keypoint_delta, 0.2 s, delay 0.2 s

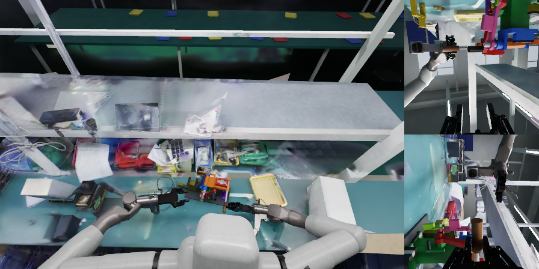R 135 1011 343, -99 1 16, -1 -100 -1, 17. L -73 920 357, 96 20 20, -21 0 98, 37. Camera 1192, 1 77 63, 100 -1 0

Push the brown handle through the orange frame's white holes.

R501500506501483500501516500 L500500500499500504501500496
